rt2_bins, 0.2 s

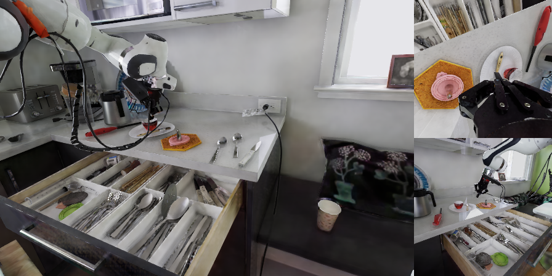R 693 164 116, 9 40 -91, 18 89 42, 1. Camera 99 -603 399, 72 57 -39, 60 -80 -6

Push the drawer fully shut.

0 94 100 130 126 131 137 254
